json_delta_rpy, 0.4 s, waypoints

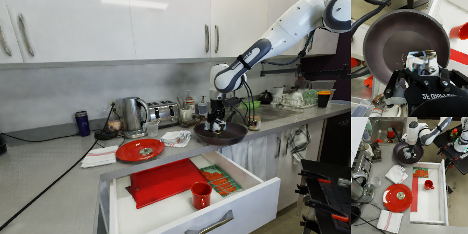R 608 -135 84, 6 -2 -100, 29 96 0, 80. Camera 359 699 381, 51 -82 -25, -86 -51 -7

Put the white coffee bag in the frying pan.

{"arm": {"position": {"x": 4.8, "y": -1.7, "z": -32.4}, "rotation": {"roll": -0.1, "pitch": 0.0, "yaw": 0.0}, "grip": 0.44}}
